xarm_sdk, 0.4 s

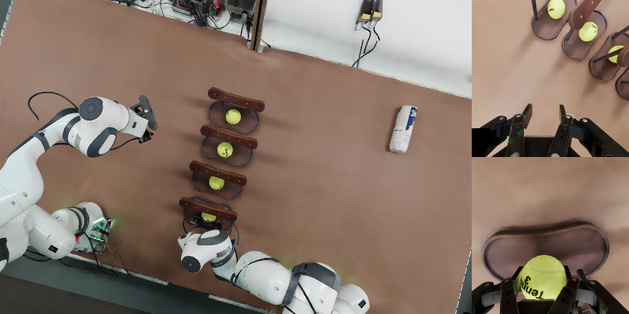R 156 -5 52, 35 0 -94, 9 100 4, 64. L 445 307 254, 4 -17 -98, -80 -60 7, 46. Camera 367 -64 1436, 6 1 -100, 28 -96 1
right.set_servo_cartesian([156.2, -4.8, 52.5, 177.8, 20.5, 174.3])
right.set_gripper_position(634)
left.set_servo_cartesian([445.2, 307.2, 253.7, 176.1, -9.3, -52.4])
left.set_gripper_position(457)

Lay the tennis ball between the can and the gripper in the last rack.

right.set_servo_cartesian([155.2, 3.7, 38.8, 177.7, 19.9, 173.7])
right.set_gripper_position(239)
left.set_servo_cartesian([445.1, 307.0, 253.8, 176.1, -9.3, -52.5])
left.set_gripper_position(452)
